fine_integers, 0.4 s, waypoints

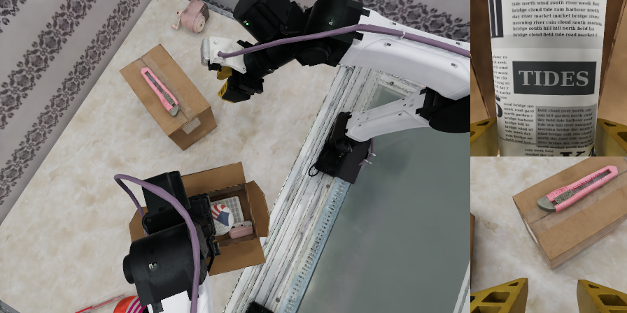R 326 -212 265, 59 37 -72, 52 -85 -1, 34. L 228 64 221, 1 -12 -99, 65 -75 10, 62. Camera 171 6 767, 11 -17 -98, -89 -46 -2
32645,-21168,26455,-26309,-7353,-10661,3421,22763,6443,22100,28369,10543,-525,6157

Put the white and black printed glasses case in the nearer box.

32660,-21166,26468,-26309,-7353,-10661,3482,24207,6010,12019,29156,10980,88,2083
